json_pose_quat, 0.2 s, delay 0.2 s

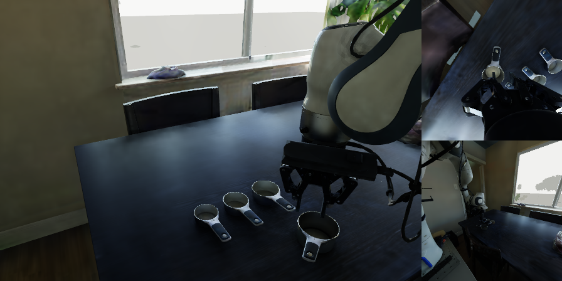R 503 119 108, 0 0 -100, 77 64 0, 43. Camera 202 507 486, 79 -42 -45, -47 -88 0
{"arm": {"position": [0.503, 0.119, 0.108], "rotation": [0.000, 0.425, 0.905, -0.002], "gripper": 0.043}}

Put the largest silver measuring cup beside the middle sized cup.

{"arm": {"position": [0.477, 0.120, 0.114], "rotation": [0.000, 0.471, 0.882, 0.002], "gripper": 0.042}}
